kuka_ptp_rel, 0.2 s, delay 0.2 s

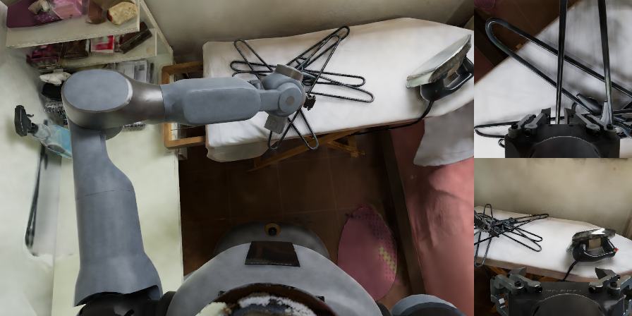R joints -128 51 109 121 51 -34 -50, 301 -467 238, 77 28 -58, 35 -94 1, 103. L joints 150 74 -98 -90 46 -20 43, 532 -106 28, 38 -30 -88, 48 87 -9, 21. Camera 143 0 869, 23 11 -97, 3 -99 -11

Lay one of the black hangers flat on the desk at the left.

L: PTP_REL {A1 -0.09, A2 -0.07, A3 0.01, A4 0.06, A5 -0.01, A6 -0.11, A7 -0.13}
L: GRIP(0.0)
